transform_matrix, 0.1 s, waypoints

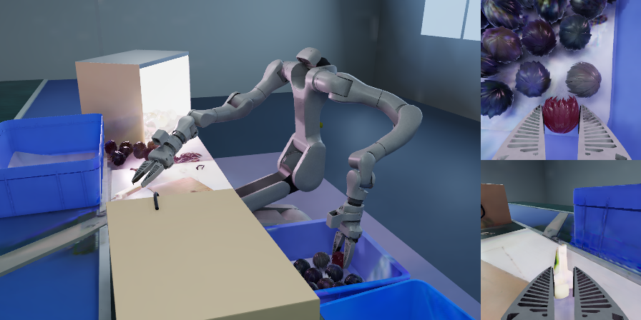R 798 232 32, 70 59 -40, 64 -77 -1, 36. L 99 519 -281, 15 -1 -99, 0 -100 1, 66. Camera 954 1751 657, -32 -88 -34, -94 34 0
right matrix: 0.309 0.644 0.700 0.798 0.250 -0.765 0.593 0.232 0.918 -0.008 -0.397 0.032; gripper: 0.036
left matrix: 0.989 0.002 0.150 0.099 0.003 -1.000 -0.009 0.519 0.150 0.009 -0.989 -0.281; gripper: 0.066

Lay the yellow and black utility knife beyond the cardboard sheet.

right matrix: 0.303 0.642 0.704 0.798 0.252 -0.767 0.591 0.238 0.919 -0.002 -0.394 0.026; gripper: 0.000
left matrix: 0.990 0.002 0.142 0.100 0.002 -1.000 0.000 0.521 0.142 0.000 -0.990 -0.291; gripper: 0.026
